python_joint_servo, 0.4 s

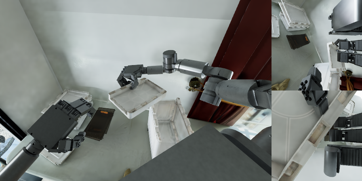R joints -40 65 -141 48 136 -32 87, 636 -314 395, -15 14 -98, -96 -26 11, 21, tips -62 -73 131, -64 -104 128, -33 -103 110, -6 -90 64. L joints -97 -88 -66 97 -112 -40 -67, 408 -1 500, 24 -39 -89, 70 -57 43, 59, tips -59 78 133, -67 142 127, -47 171 130, -11 105 32. Torso joints 239. Base. Head -30 41. Camera 46 -28 931, 66 -38 -65, -50 -87 0
right.servo_j([-0.703, 1.127, -2.459, 0.838, 2.368, -0.551, 1.520])
right.gripper.move(0.021)
right.move_thumb(-0.062, -0.073, 0.131)
right.move_index(-0.064, -0.104, 0.128)
right.move_middle(-0.033, -0.103, 0.110)
right.move_ring(-0.006, -0.090, 0.064)
left.servo_j([-1.686, -1.531, -1.148, 1.699, -1.948, -0.706, -1.170])
left.gripper.move(0.059)
left.move_thumb(-0.059, 0.078, 0.133)
left.move_index(-0.067, 0.142, 0.127)
left.move_middle(-0.047, 0.171, 0.130)
left.move_ring(-0.011, 0.105, 0.032)
torso.move(0.239)
base.move(0.000, 0.000, 0.000)
head.move(-0.523, 0.717)

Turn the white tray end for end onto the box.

right.servo_j([-0.769, 1.133, -2.258, 0.881, 2.188, -0.925, 1.497])
right.gripper.move(0.000)
right.move_thumb(-0.061, -0.073, 0.131)
right.move_index(-0.064, -0.105, 0.129)
left.gripper.move(0.062)
left.move_index(-0.067, 0.141, 0.127)
left.move_middle(-0.046, 0.170, 0.130)
